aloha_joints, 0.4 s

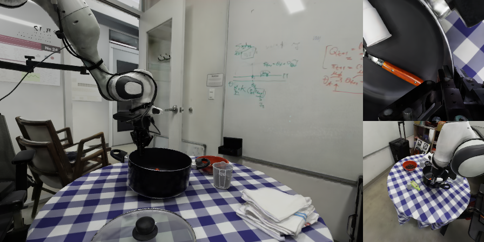R joints 17 28 1 -112 1 140 -4, 585 190 122, -3 1 -100, -38 93 2, 4. Camera 360 -541 338, 50 86 -10, 87 -50 3
[0.293, 0.490, 0.017, -1.957, 0.011, 2.436, -0.071, 0.05]

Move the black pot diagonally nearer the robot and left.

[0.344, 0.324, 0.040, -2.158, -0.034, 2.495, -0.063, 0.00]
